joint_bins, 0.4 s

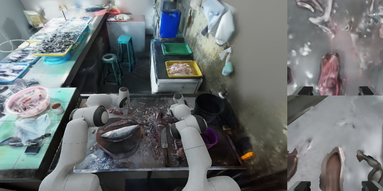R joints 14 77 -27 -64 3 154 105, 795 -396 30, 30 -36 -88, -78 -63 -1, 59. L joints 1 58 -16 -81 20 136 108, 700 186 68, -1 1 -100, -99 -11 0, 53. Camera -86 -12 1129, 68 2 -73, 4 -100 1

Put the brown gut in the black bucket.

127 133 128 133 128 128 129 192 128 128 128 128 128 128 128 180
